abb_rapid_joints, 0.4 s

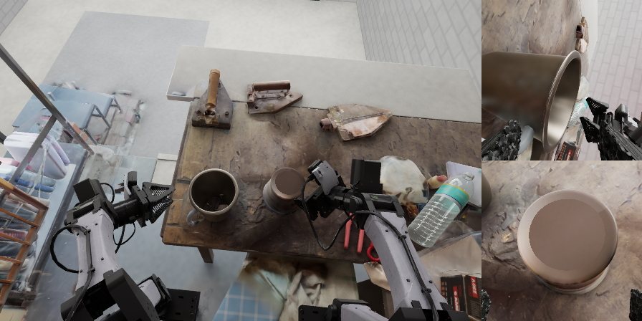R joints 2 76 54 -38 -32 -37, 313 -141 155, 41 53 -74, 74 -66 -6, 93. L joints 38 71 44 -54 68 -13, 252 239 180, 61 -70 -37, 30 -23 93, 55. Camera -24 36 894, 49 3 -87, 10 -99 2
T_ROB_R: MoveAbsJ [1.9,76.1,54.2,-37.8,-31.5,-36.7], vmax, fine, tool0;
T_ROB_R: g_MoveTo 93.0;
T_ROB_L: MoveAbsJ [38.2,71.0,43.6,-54.2,68.2,-12.9], vmax, fine, tool0;
T_ROB_L: g_MoveTo 54.7;

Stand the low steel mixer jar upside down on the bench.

T_ROB_R: MoveAbsJ [1.3,76.1,55.0,-39.2,-31.4,-37.9], vmax, fine, tool0;
T_ROB_R: g_MoveTo 94.0;
T_ROB_L: g_MoveTo 54.1;
